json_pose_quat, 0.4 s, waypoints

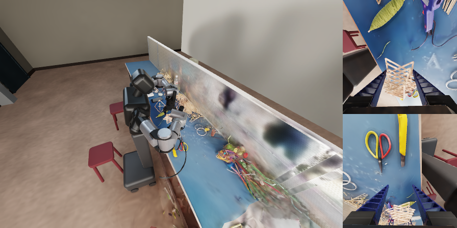R 256 -203 137, -5 18 -98, -99 13 7, 69. L 286 35 132, -11 2 -99, 98 -14 -12, 75. Camera 28 -843 993, 22 70 -68, 95 -31 0
{"right": {"position": [0.256, -0.203, 0.137], "rotation": [0.041, -0.654, 0.750, 0.084], "gripper": 0.069}, "left": {"position": [0.286, 0.035, 0.132], "rotation": [0.044, -0.755, -0.653, 0.038], "gripper": 0.075}}

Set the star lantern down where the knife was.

{"right": {"position": [0.276, -0.105, 0.176], "rotation": [0.071, -0.646, 0.749, 0.128], "gripper": 0.088}, "left": {"rotation": [0.044, -0.754, -0.654, 0.038], "gripper": 0.071}}
